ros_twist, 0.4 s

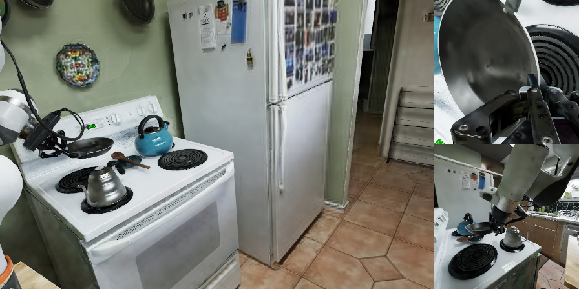R 460 457 165, 60 -8 -80, -79 12 -60, 4. Camera -78 -605 555, 78 51 -37, 52 -85 -8

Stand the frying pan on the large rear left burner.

twist: {linear: {x: -0.043, y: 0.080, z: -0.073}, angular: {x: 0.01, y: -0.01, z: -0.02}}
gripper: {position: 0.000}
